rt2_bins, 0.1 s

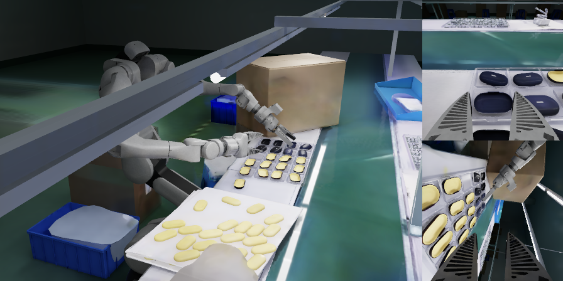R 564 28 164, 41 89 -17, -5 21 98, 61. L 637 453 35, 78 2 -62, 3 -100 1, 90. Camera 971 -1660 803, -33 88 -34, 94 35 0

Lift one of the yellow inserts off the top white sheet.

0 128 126 128 128 131 127 126 128 128 129 128 128 128 64
